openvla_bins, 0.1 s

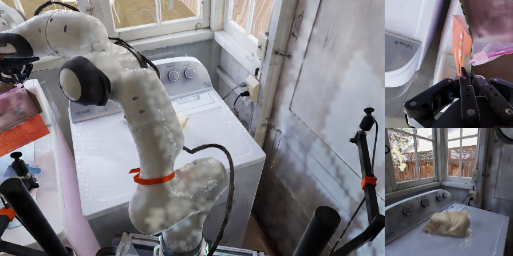R -623 -152 1043, -9 64 76, -76 45 -47, 4. Camera 892, 0 -73 -68

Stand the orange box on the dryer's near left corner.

128 128 128 128 128 128 0
